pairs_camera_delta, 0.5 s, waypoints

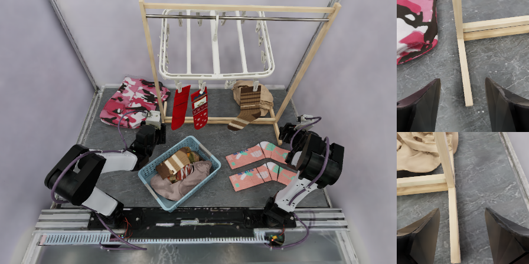R 426 -16 1002, 5 -71 70, 99 10 2, 54. L -187 -8 968, 9 -59 80, 99 12 -3, 52. Camera 891, 2 -57 -82

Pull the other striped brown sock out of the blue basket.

R: position x=-1 y=-12 z=-8 rotation rx=+3.1 ry=+1.9 rz=-1.8 grip=+1 | L: position x=+8 y=-31 z=+12 rotation rx=+10.4 ry=-0.6 rz=-3.7 grip=+1
